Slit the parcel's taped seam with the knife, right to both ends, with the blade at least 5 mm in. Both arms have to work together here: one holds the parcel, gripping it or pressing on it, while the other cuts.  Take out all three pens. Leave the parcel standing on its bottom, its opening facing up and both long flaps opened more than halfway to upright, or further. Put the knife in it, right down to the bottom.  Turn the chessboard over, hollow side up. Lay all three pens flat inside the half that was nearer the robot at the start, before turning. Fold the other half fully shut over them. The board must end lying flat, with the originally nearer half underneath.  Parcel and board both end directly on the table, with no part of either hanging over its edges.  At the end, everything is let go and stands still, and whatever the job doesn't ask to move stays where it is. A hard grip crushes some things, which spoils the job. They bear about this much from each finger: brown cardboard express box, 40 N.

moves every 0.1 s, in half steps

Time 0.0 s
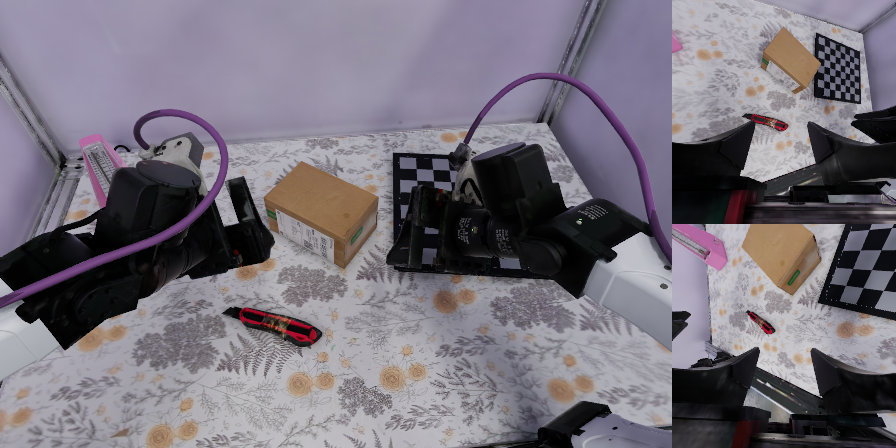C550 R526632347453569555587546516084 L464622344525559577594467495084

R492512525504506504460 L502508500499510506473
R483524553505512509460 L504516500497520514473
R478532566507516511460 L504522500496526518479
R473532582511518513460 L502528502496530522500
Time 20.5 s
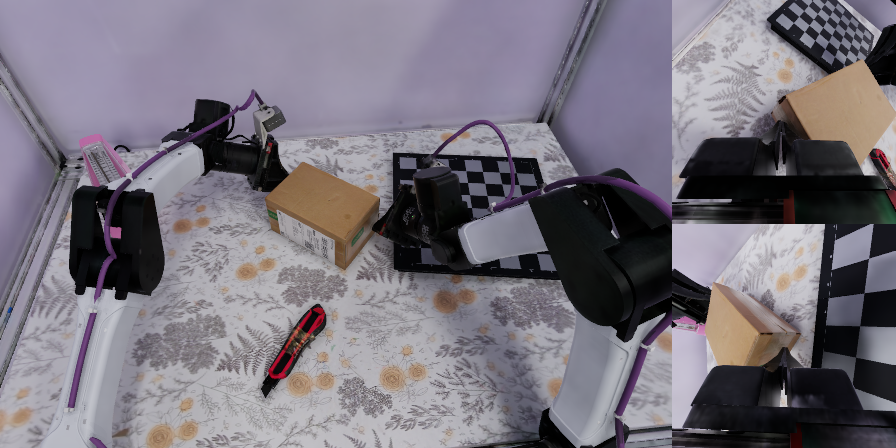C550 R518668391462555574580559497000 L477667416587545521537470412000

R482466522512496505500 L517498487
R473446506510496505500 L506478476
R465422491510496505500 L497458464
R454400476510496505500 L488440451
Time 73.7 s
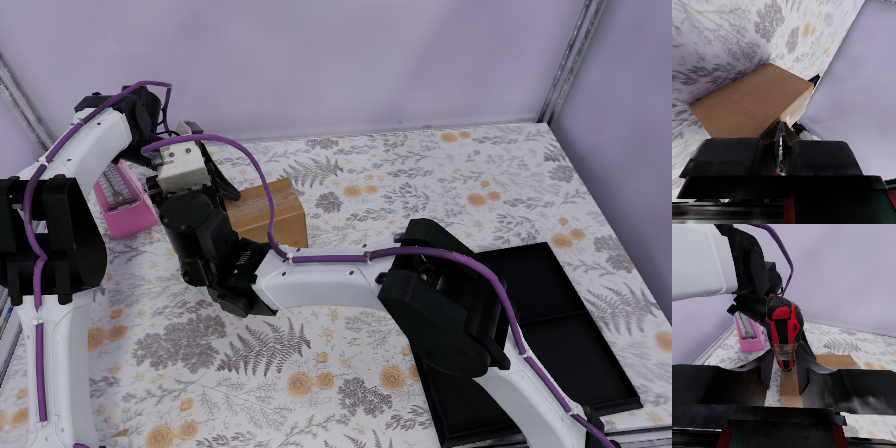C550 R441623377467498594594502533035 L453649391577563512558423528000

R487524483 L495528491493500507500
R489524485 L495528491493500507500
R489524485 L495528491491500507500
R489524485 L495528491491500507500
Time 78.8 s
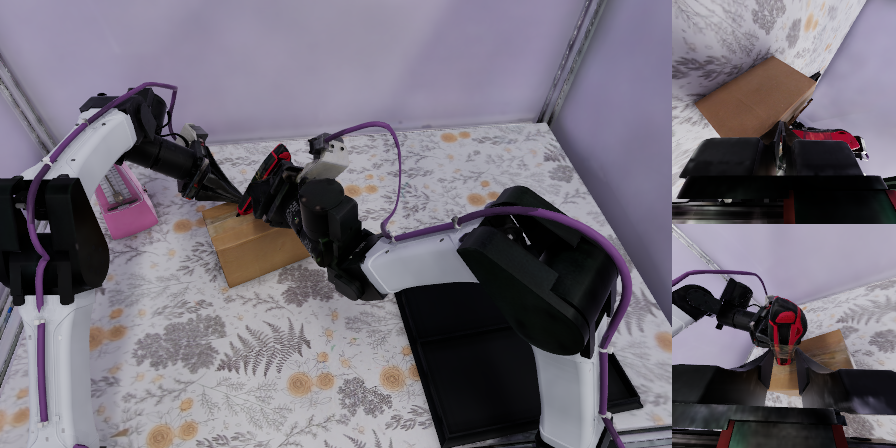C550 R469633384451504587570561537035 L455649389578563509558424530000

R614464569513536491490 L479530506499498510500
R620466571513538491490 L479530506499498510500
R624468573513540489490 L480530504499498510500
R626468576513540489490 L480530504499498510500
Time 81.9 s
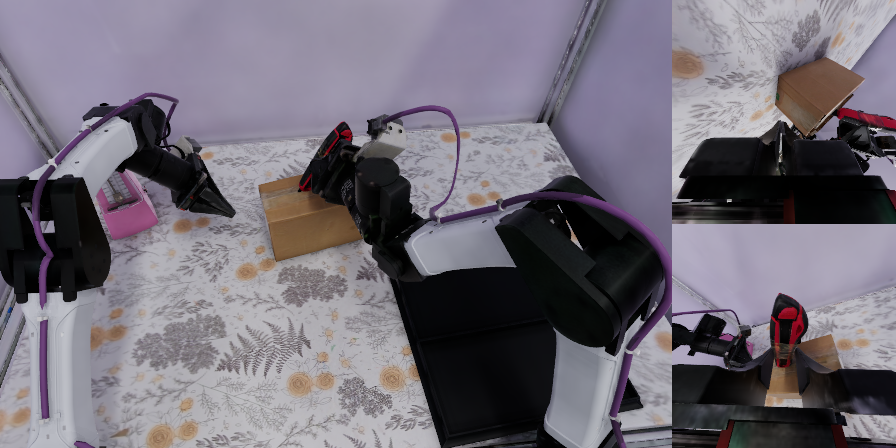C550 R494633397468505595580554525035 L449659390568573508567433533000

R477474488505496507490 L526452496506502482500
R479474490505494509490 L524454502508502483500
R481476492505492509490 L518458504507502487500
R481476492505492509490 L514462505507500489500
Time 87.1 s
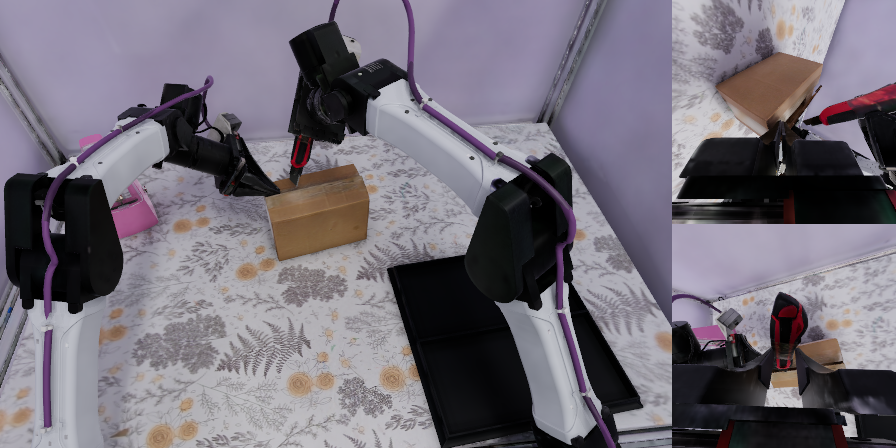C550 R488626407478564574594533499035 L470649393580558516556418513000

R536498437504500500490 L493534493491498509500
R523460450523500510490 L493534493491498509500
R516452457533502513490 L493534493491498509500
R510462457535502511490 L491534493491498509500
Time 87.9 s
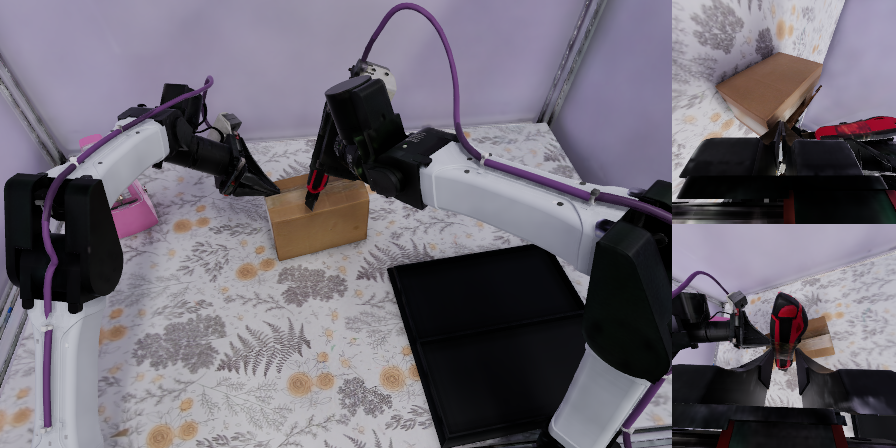C550 R496622389473544586591540508035 L470649393580558516556418513000

R514504461541502510490 L493534493491498509500
R513510463539504510490 L491534493491498509500
R513512469539504510490 L491534493491498509500
R511516471539504510490 L491534493491498509500
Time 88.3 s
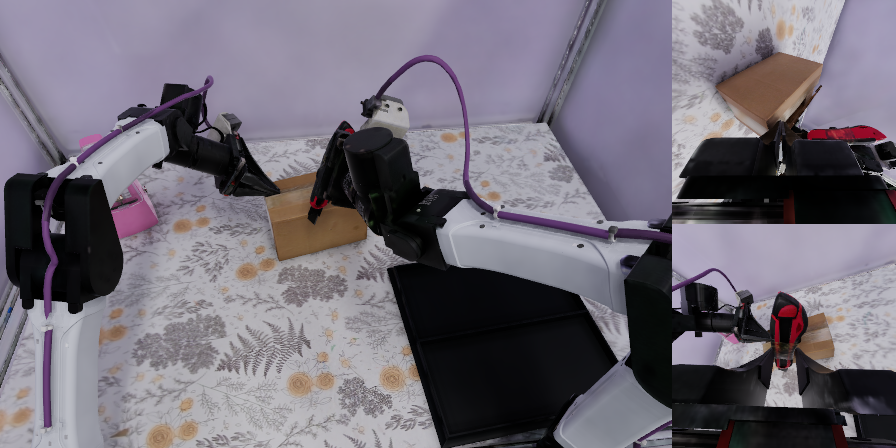C550 R497624382471528592589543515035 L470649393580558516556418513000

R509508485530504507490 L491534493491498509500
R507500495520504504490 L493534493491498509500
R497470508518504506490 L491534493491498509500
R493460511520502504490 L493534493491498509500
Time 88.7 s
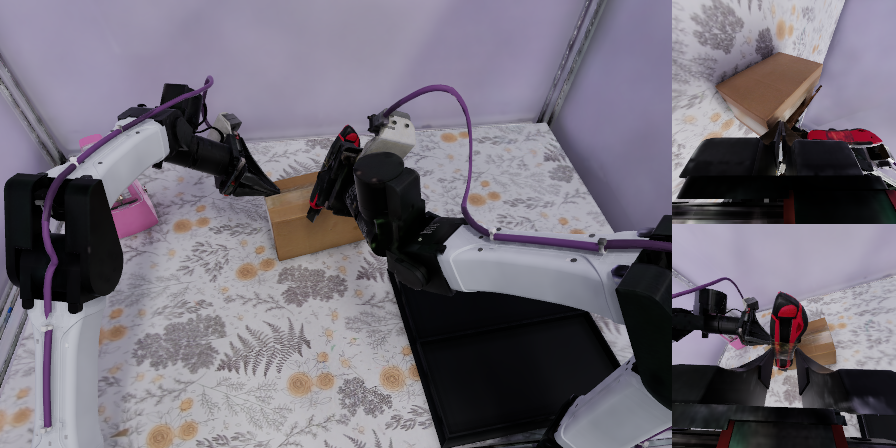C550 R498623381472516595588545519035 L470649393580558516556418513000

R484474525518502502490 L491534493491498509500
R479486536516500499490 L493534493491498509500
R474500544512500499490 L491534493491498509500
R479520534507500495490 L493534493491498509500
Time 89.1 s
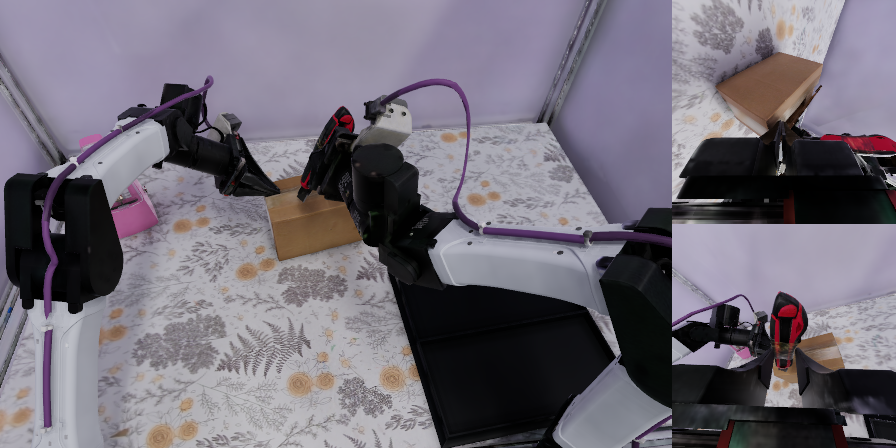C550 R495617384471507596586546522035 L470649393580558516556418513000

R483530531503500494490 L491534493491498509500
R490526527503500494490 L493534493491498509500
R489522531 L491534493491498509500
R491524529503500494490 L491534493491498509500
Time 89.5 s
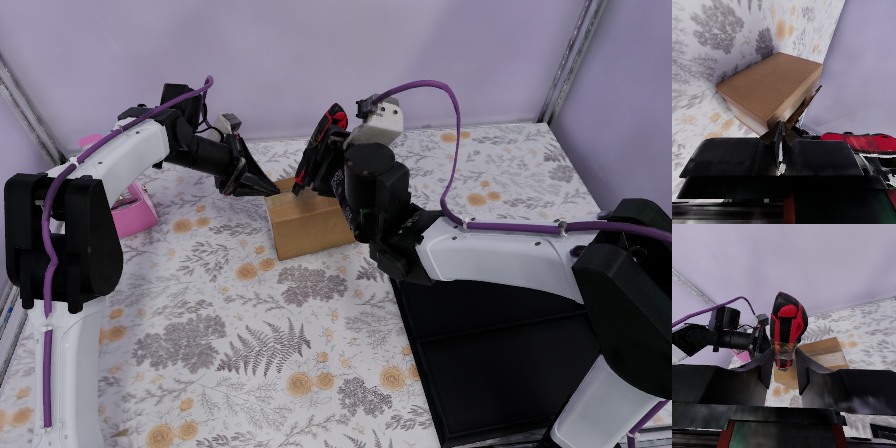C550 R493617387472504596586546523035 L470649393580558516556418513000

R491528529 L491534493491498509500
R490530527503500494490 L493534493491498509500
R490530527501500494490 L493534493491498509500
R494530524501500494490 L493534493491498509500
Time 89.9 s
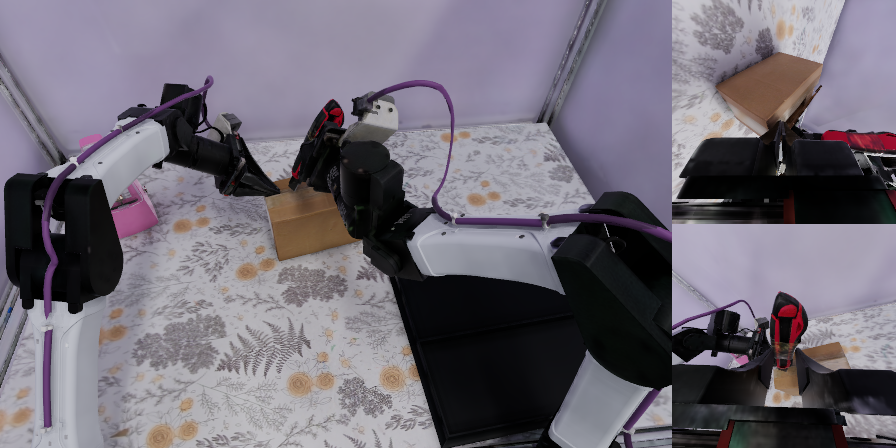C550 R491617389472502596586546524035 L470649393580558516556418513000

R496528518499498494490 L491534493491498509500
R501528514499498494490 L491534493491498509500
R499530512497498494490 L491534493491498509500
R499532512497498492490 L491534493491498509500
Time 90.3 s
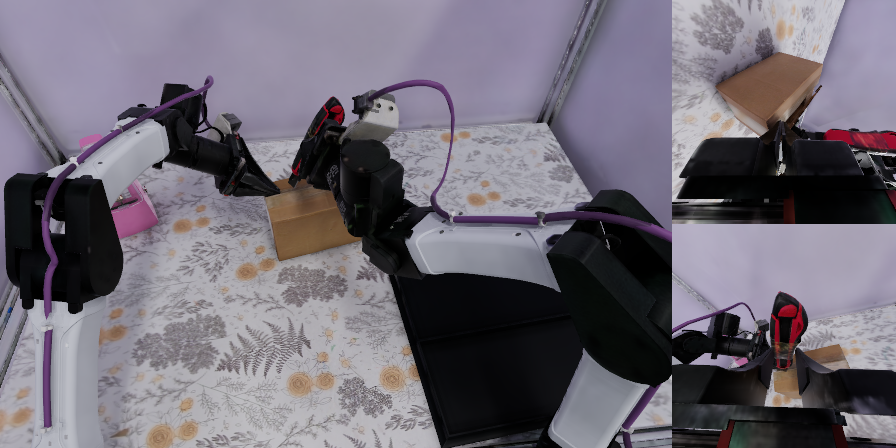C550 R491617391473501596585546524035 L470649393580558516556418513000

R497534510497498492490 L491534493491498509500
R499530508497498492490 L491534493491498509500
R499520506497498494490 L493534493491498509500
R500508502 L493534493491498509500
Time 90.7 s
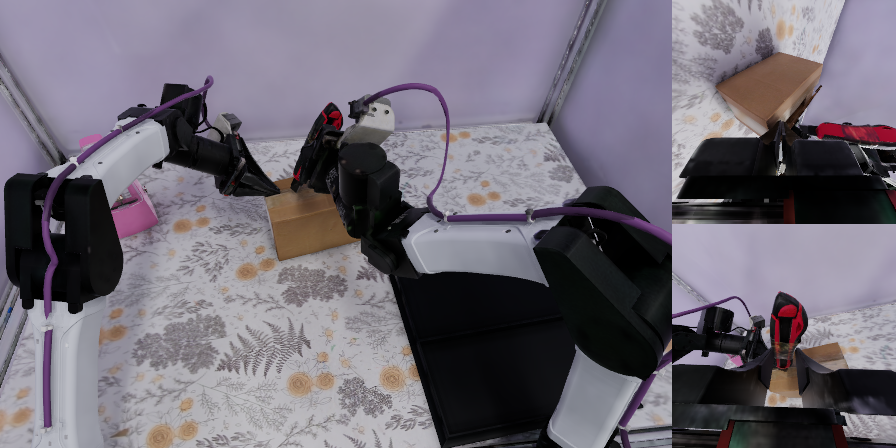C550 R491620392472503596587544524035 L470649393580558516556418513000

R500502500 L493534493491498509500
L491534493491498509500
L491534493491498509500
L491534493491498509500
L493534493491498509500
R497498512491498487490 L493534493491498509500
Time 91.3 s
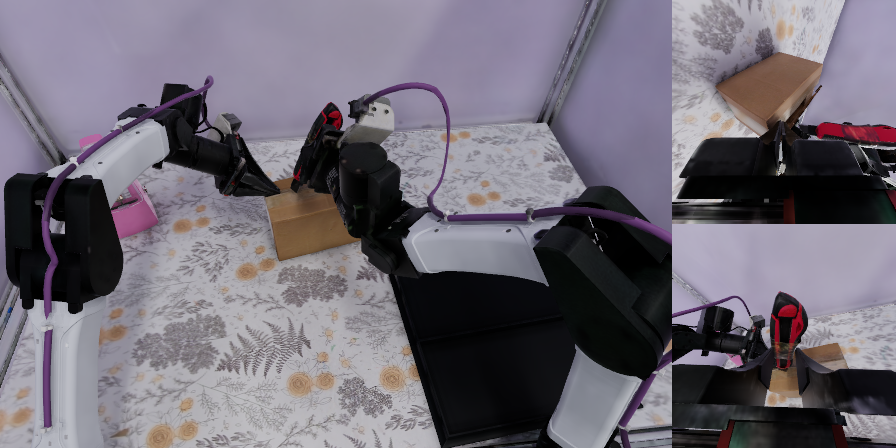C550 R491621392472503596587544524035 L470649393580558516556418513000

R494494526484496472490 L491534493491498509500
R491490537477494462490 L491534493491498509500
R492504541472492453490 L491534493491498509500
R495532536465490445490 L493534493491498509500
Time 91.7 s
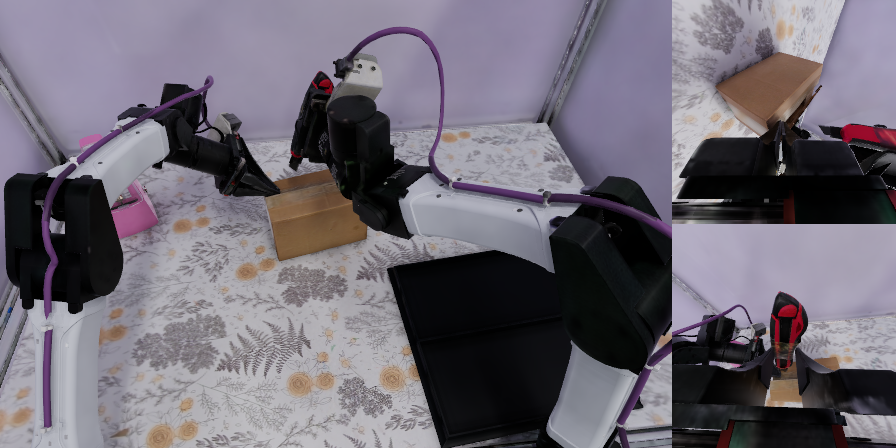C550 R489611399471511595591534524035 L470649393580558516556418513000

R497554532459488440490 L493534493491498509500
R498570526457484438490 L493534493491498509500
R502574522457482440490 L491534493491498509500
R505576516461482444490 L491534493491498509500
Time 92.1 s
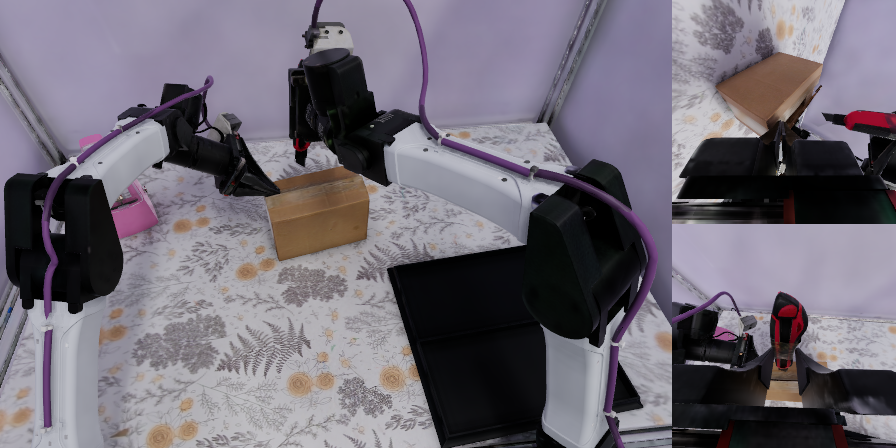C550 R486613407469531590595516527035 L470649393580558516556418513000

R505574510464482451490 L491534493491498509500
R508566505468484457490 L491534493491498509500
R509554495475488468490 L491534493491498509500
R509542495480490474490 L493534493491498509500
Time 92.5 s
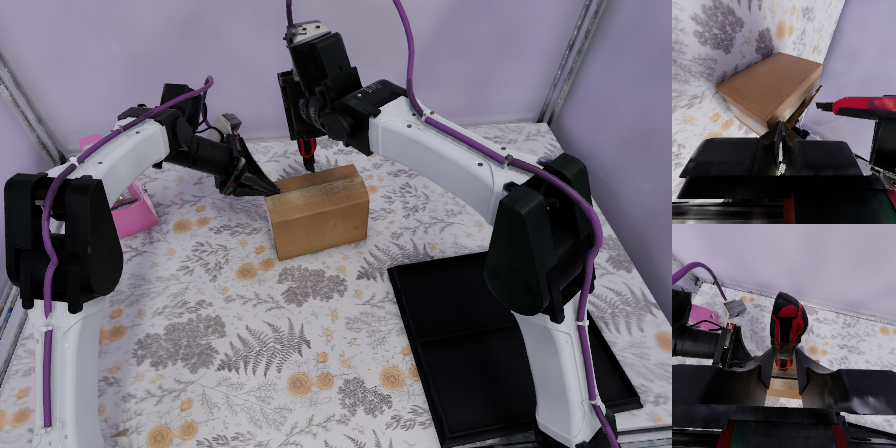C550 R485619410470547583594503533035 L470649393580558516556418513000

R510536495482492476490 L493534493491498509500
R506530505484492476490 L493534493491498509500
R505530509484492476490 L491534493491498509500
R507534507482492476490 L491534493491498509500
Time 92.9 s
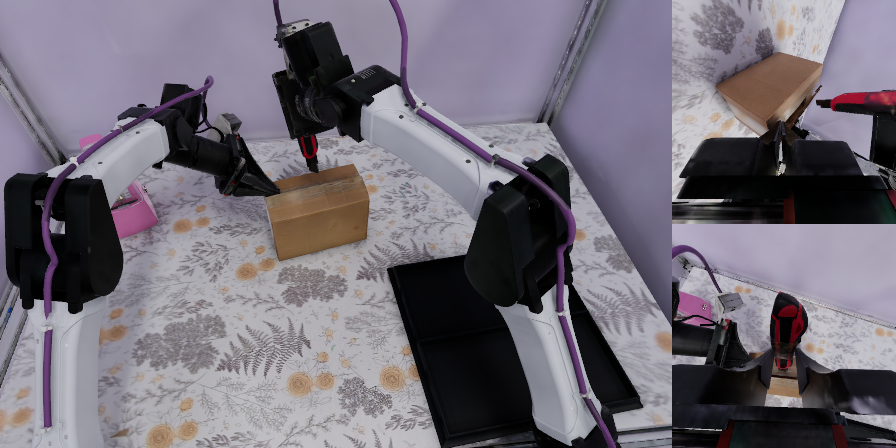C550 R484620411470553580593498536035 L470649393580558516556418513000

R510534499486494481490 L491534493491498509500
R513530493487496485490 L491534493491498509500
R513526487491498489490 L493534493491498509500
R509518491495500493490 L493534493491498509500
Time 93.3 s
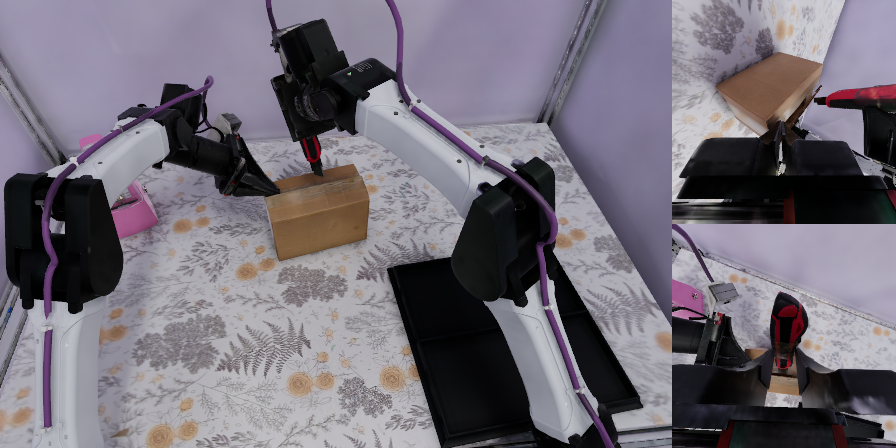C550 R485623412472559576592493539035 L470649393580558516556418513000

R507512495 L493534493491498509500
R506510497 L491534493491498509500
R506510497 L491534493491498509500
R506510497 L491534493491498509500
R504510496 L491534493491498509500
R504506498 L493534493491498509500
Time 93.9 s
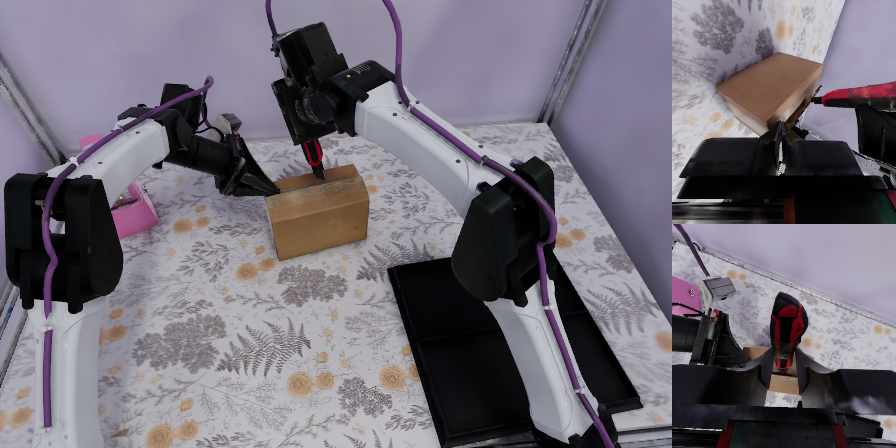C550 R485625411473560575592492540035 L470649393580558516556418513000

L491534493491498509500
R502494500 L493534493491498509500
R502494502 L491534493491498509500
R502494500 L493534493491498509500
R502494500 L491534493491498509500
R502492500 L491534493491498509500
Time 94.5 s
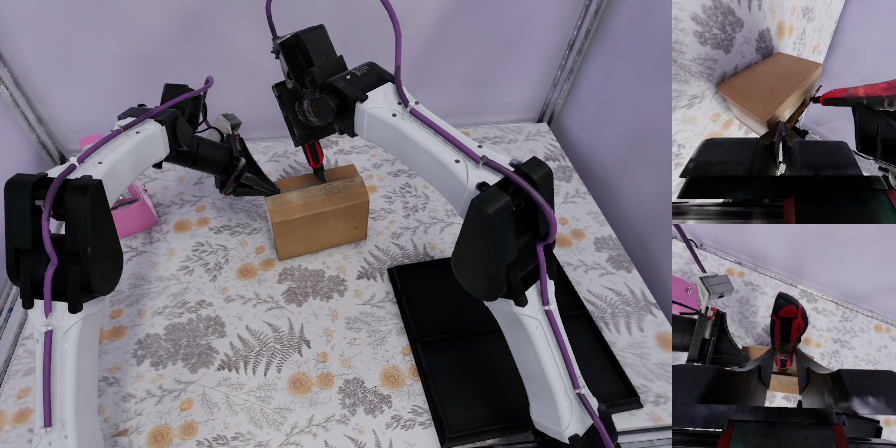C550 R485626411473561575592492539035 L470649393580558516556418513000

R500492502 L491534493491498509500
R500490502 L493534493491498509500
R500490502 L493534493491498509500
R500496500 L493534493491498509500
R500502500 L491534493491498509500
R500510498 L491534493491498509500
R498508498 L491534493491498509500
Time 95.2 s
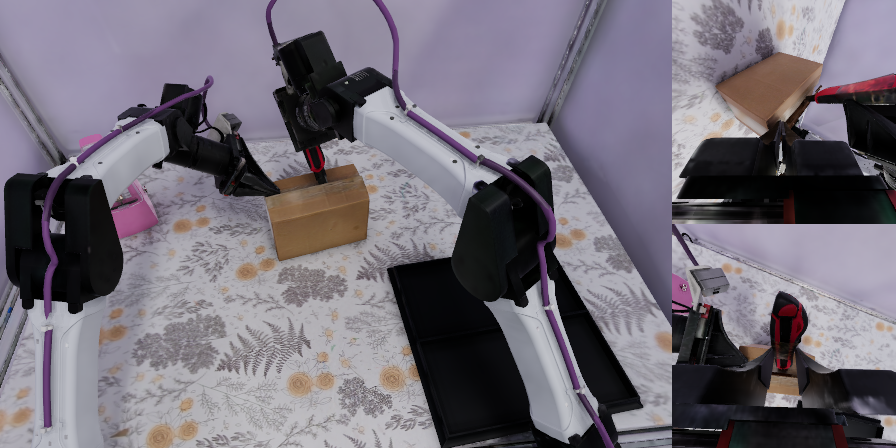C550 R486628411474561575592491539035 L470649393580558516556418513000

R501496490 L491534493491498509500
R503496484 L493534493491498509500
R504498476 L493534493491498509500
R505500472 L493534493491498509500
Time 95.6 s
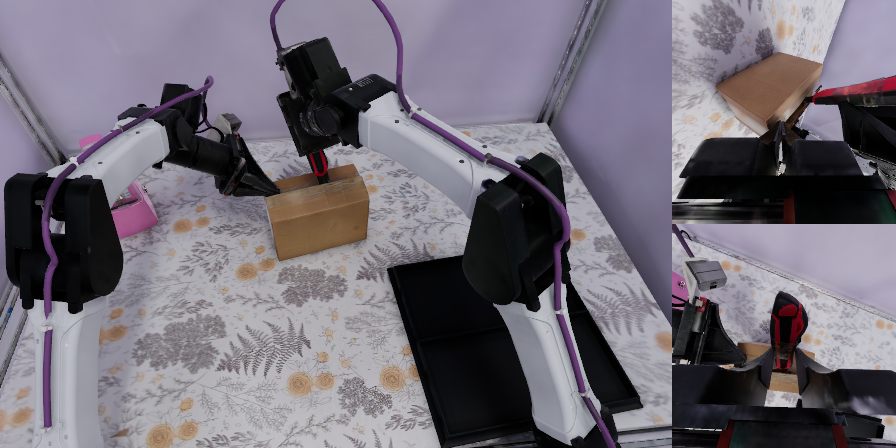C550 R488630409475562574592491539035 L470649393580558516556418513000

R501482472 L491534493491498509500
R496462474507500507490 L491534493491498509500
R496444474511500509490 L491534493491498509500
R495438469515500511490 L491534493491498509500
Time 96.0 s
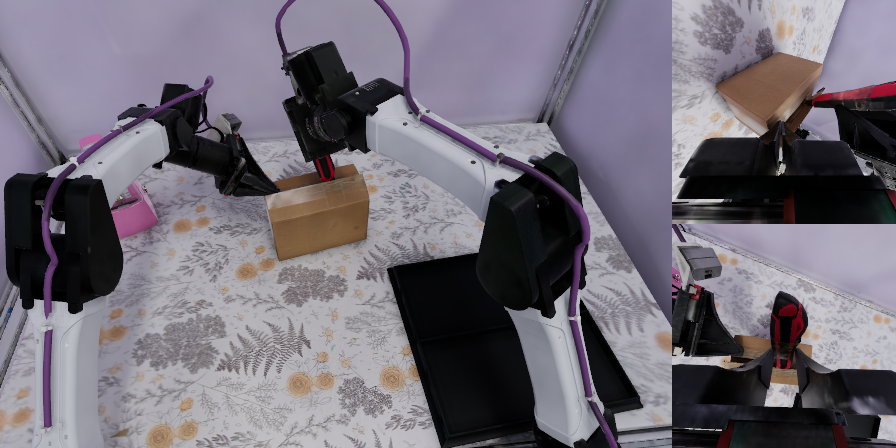C550 R490628406476562575592490538035 L470649393580558516556418513000

R493440467517498512490 L491534493491498509500
R491444465517498512490 L491534493491498509500
R491450467519498512490 L493534493491498509500
R493454465521498512490 L493534493491498509500
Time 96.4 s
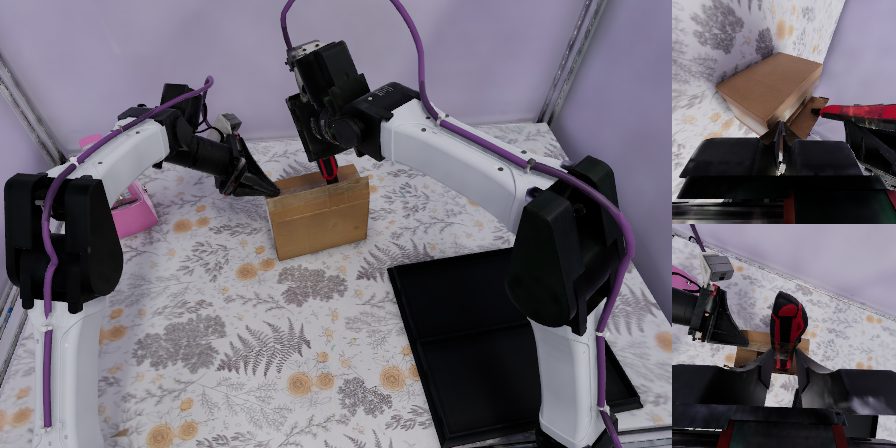C550 R492623400474557578592490538035 L470649393580558516556418513000

R495460463523498514490 L493534493491498509500
R495460463525498514490 L491534493491498509500
R493462463529498515490 L491534493491498509500
R491462465531498515490 L491534493491498509500
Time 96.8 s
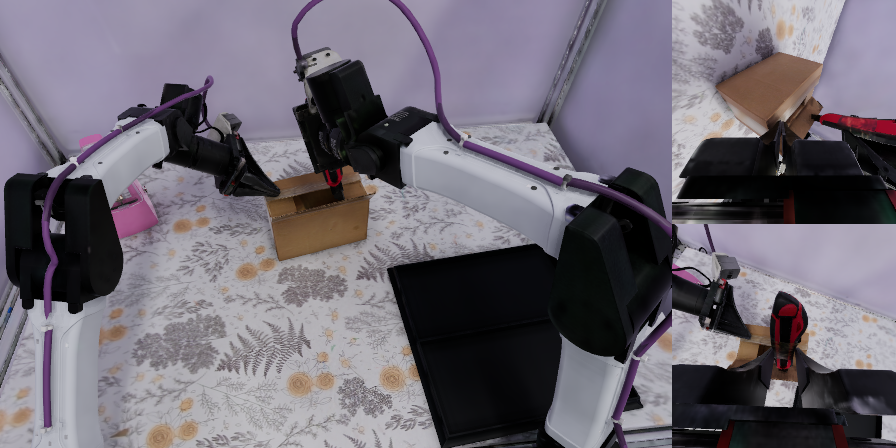C550 R494621394472549583592491537035 L470649393580558516556418513000

R493470465533498515490 L493534493491498509500
R493474465533498515490 L493534493491498509500
R495478467535500517490 L493534493491498509500
R493480467535500517490 L491534493491498509500
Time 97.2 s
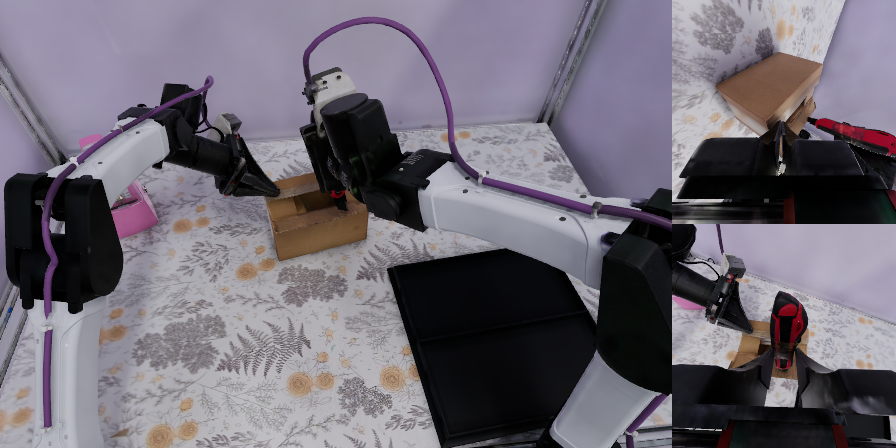C550 R496621388470539587593490536035 L470649393580558516556418513000

R493482469535498517490 L491534493491498509500
R493484471535498517490 L491534493491498509500
R494486473537498517490 L491534493491498509500
R494490473536498519490 L491534493491498509500
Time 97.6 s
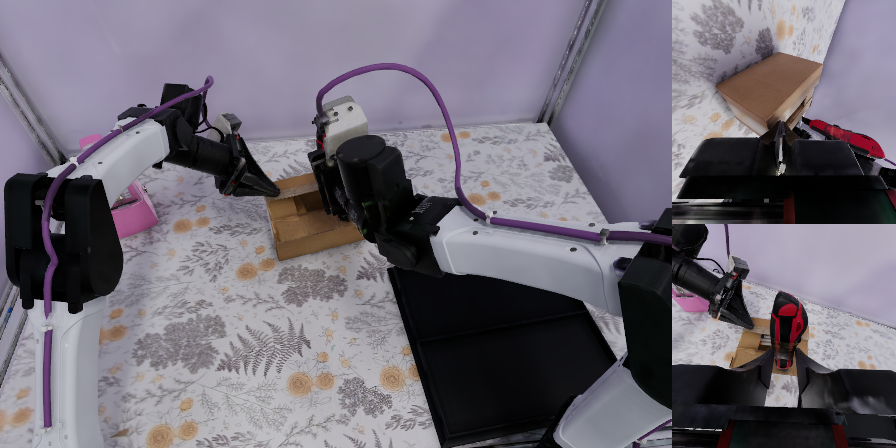C550 R498624381469525592593489535035 L470649393580558516556418513000

R489482483531498517490 L493534493491498509500
R487478491521498514490 L493534493491498509500
R483456511512502523490 L493534493491498509500
R486436523507508537490 L491534493491498509500
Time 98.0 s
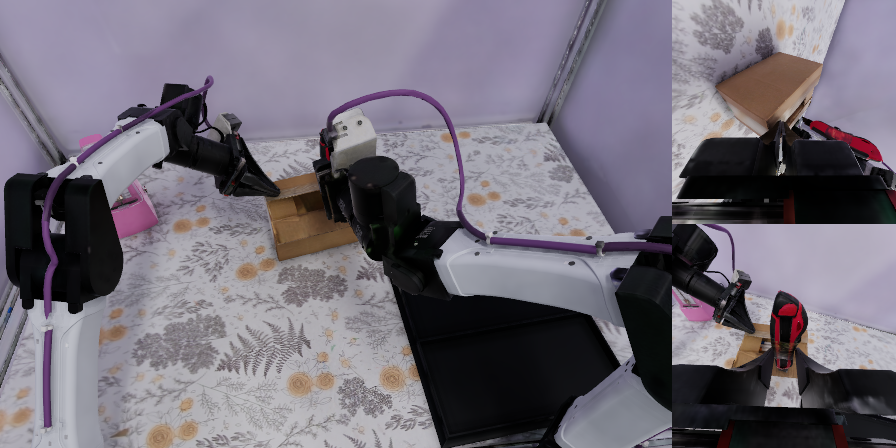C550 R498622380469515594594492533035 L470649393580558516556418513000

R483444533502510548490 L491534493491498509500
R474450542501510560490 L491534493491498509500
R474476546500508562490 L491534493491498509500
R472504544499506556490 L493534493491498509500
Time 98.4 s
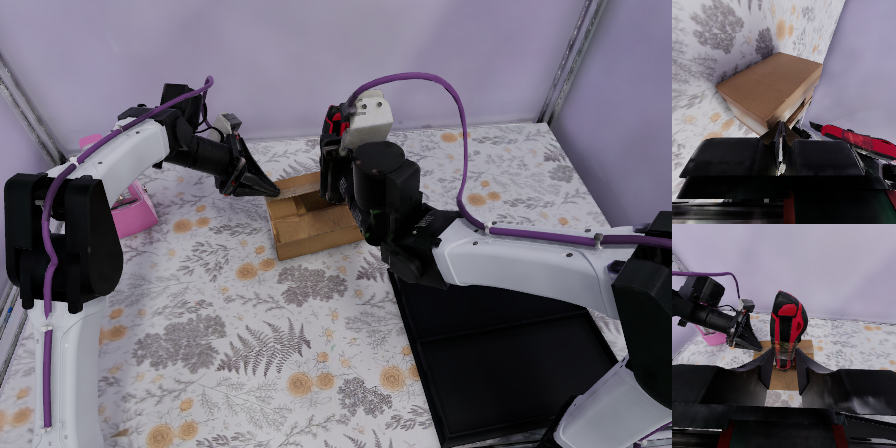C550 R498617384471507596595513528035 L470649393580558516556418513000

R471516538498502548490 L493534493491498509500
R474506526499500536490 L493534493491498509500
R476498522501500534490 L491534493491498509500
R476498520501500530490 L491534493491498509500
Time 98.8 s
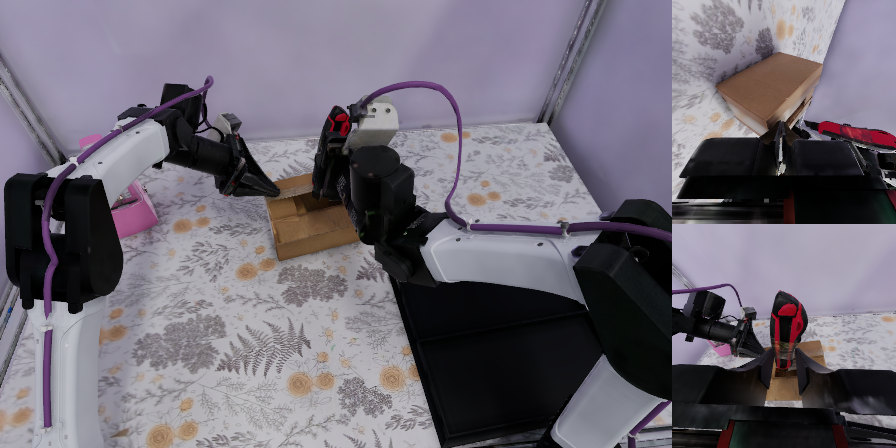C550 R496619387473505596593527525035 L470649393580558516556418513000

R476502522501500530490 L491534493491498509500
R478508524501500528490 L491534493491498509500
R480506526501500528490 L493534493491498509500
R482500522502500526490 L493534493491498509500
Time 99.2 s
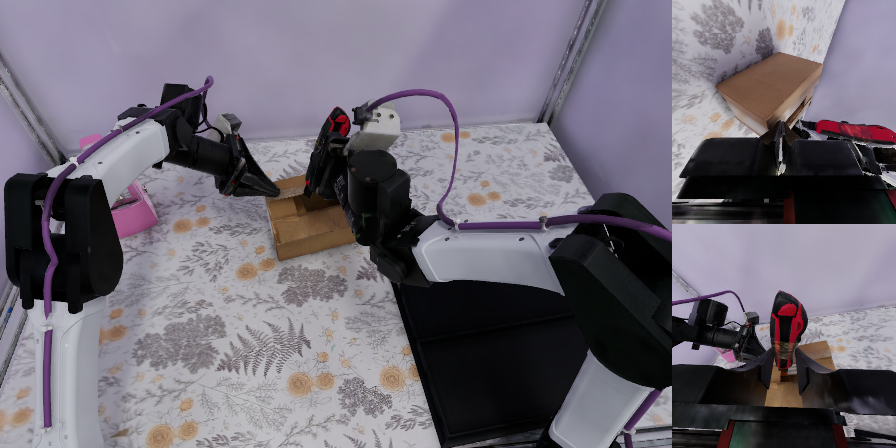C550 R495621390473503596590537524035 L470649393580558516556418513000

R482496516502500520490 L493534493491498509500
R483492513503498516490 L491534493491498509500
R485492511503498512490 L491534493491498509500
R485496511501498508490 L491534493491498509500
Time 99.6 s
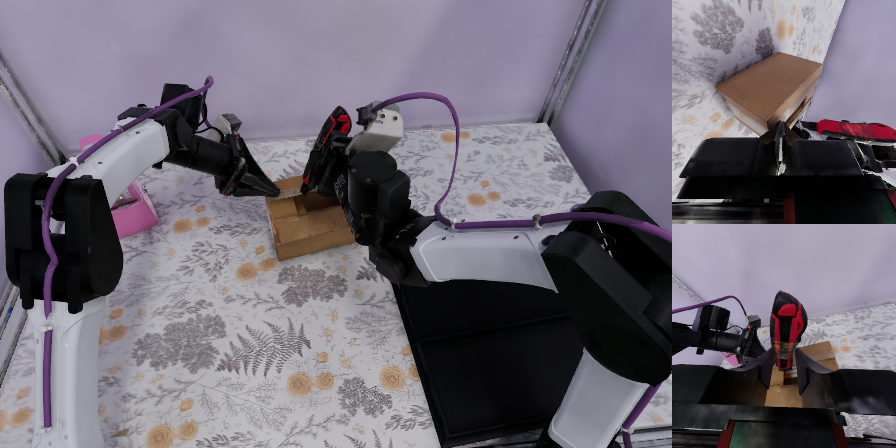C550 R495621390474501597588542523035 L470649393580558516556418513000

R485498511501498506490 L491534493491498509500
R487500509 L493534493491498509500
R492500503 L493534493491498509500
R496498502 L493534493491498509500
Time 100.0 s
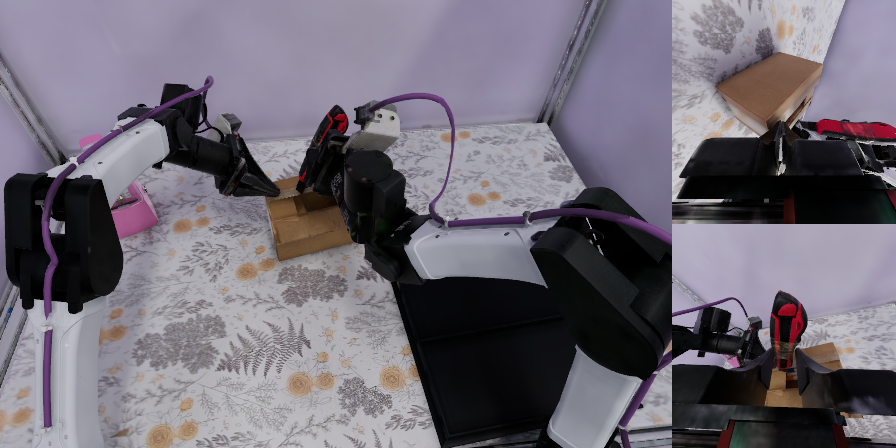C550 R493621392474500597587543523035 L470649393580558516556418513000

R496496500 L491534493491498509500
R498496500 L491534493491498509500
L491534493491498509500
L493534493491498509500
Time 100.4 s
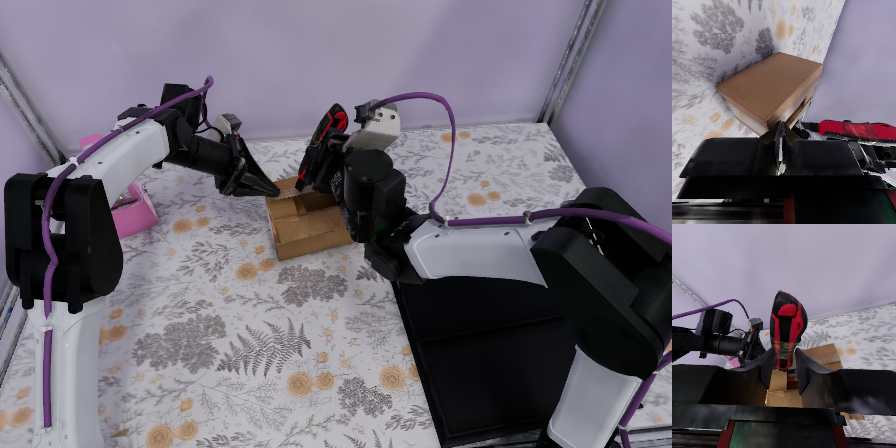C550 R493621392474500597587544524035 L470649393580558516556418513000

L493534493491498509500
R499516506500498502490 L491534493491498509500
R499530512497498506490 L491534493491498509500
R501540516497498510490 L491534493491498509500
R503546512495498510490 L493534493491498509500
R511536509495498512490 L493534493491498509500
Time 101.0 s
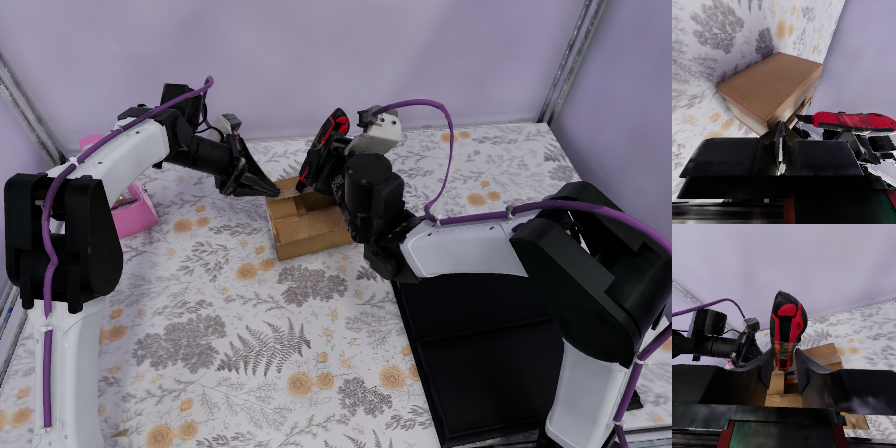C550 R494625395474500597585548523035 L470649393580558516556418513000

R522528506497500514490 L491534493491498509500
R532526507495500514490 L491534493491498509500
R537528507493500513490 L491534493491498509500
R540528506493500511490 L493534493491498509500
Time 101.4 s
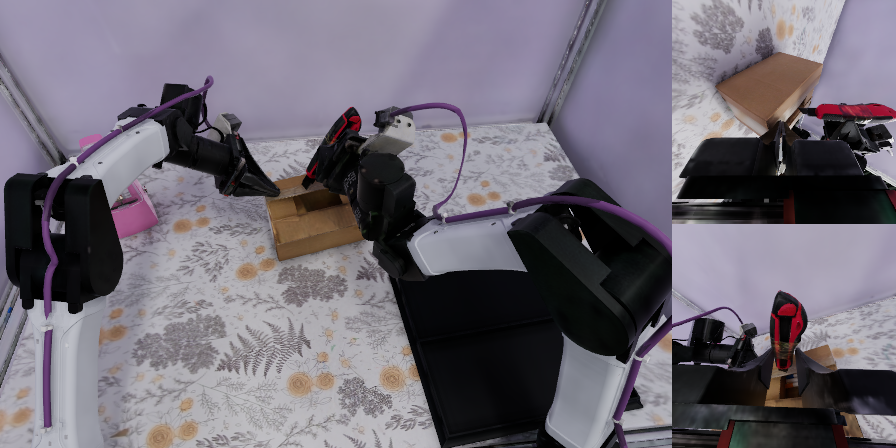C550 R498626398476498597582554521035 L470649393580558516556418513000

R542526504493498509490 L493534493491498509500
R540520502495496508490 L491534493491498509500
R536518499495496506490 L491534493491498509500
R534518497494498501490 L491534493491498509500
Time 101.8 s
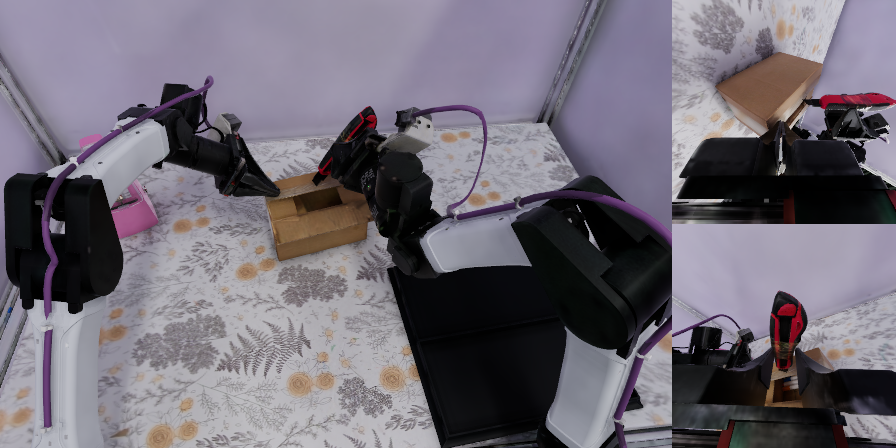C550 R504627400476498597578559521035 L470649393580558516556418513000

R523516490494498499490 L493534493491498509500
R521516490494498497490 L493534493491498509500
R523516488494498495490 L491534493491498509500
R527516490494498495490 L490534495491498509500
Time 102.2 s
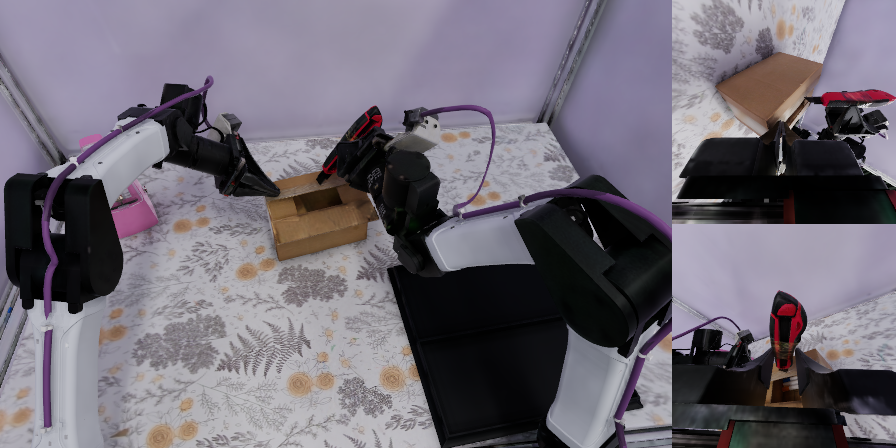C550 R505628401475498597577561521035 L470649393580558516556418513000

R529516491494500495490 L491534493491498509500
R529516493494500495490 L493534493491498509500
R521516490494500495490 L493534493491498509500
R517514487494500495490 L491534493491498509500
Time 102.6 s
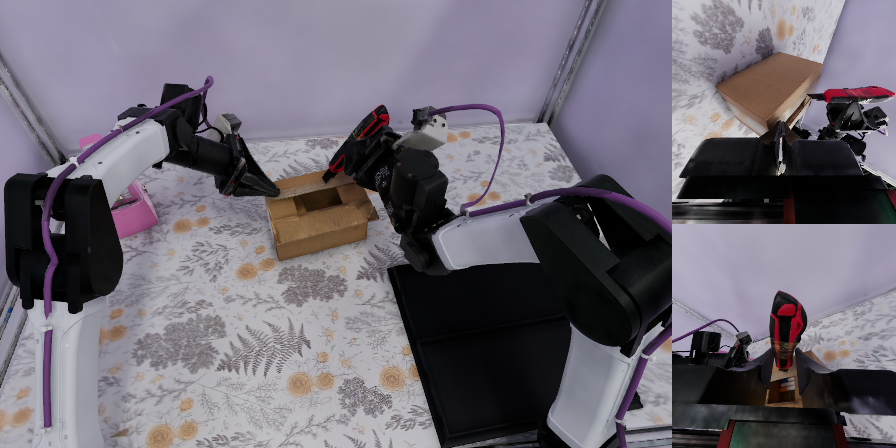C550 R508628402476498597576562521035 L470649393580558516556418513000

R513514485494500495490 L491534493491498509500
R511514485495500493490 L491534493491498509500
R509514485495500493490 L493534493491498509500
R509514485495500493490 L493534493491498509500
